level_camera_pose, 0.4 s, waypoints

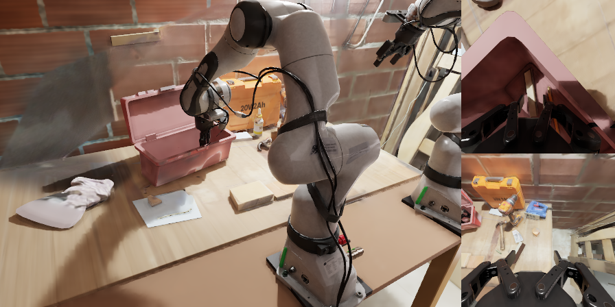R 580 249 1171, -23 87 43, 89 1 46, 90. L -103 598 1124, 1 100 5, -8 5 -100, 49. Camera 633, 0 48 88, 100 0 0
R645562543477587543589501546090 L474649531501600505492505400049

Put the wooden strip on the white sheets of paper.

L475652533504600507494507400048
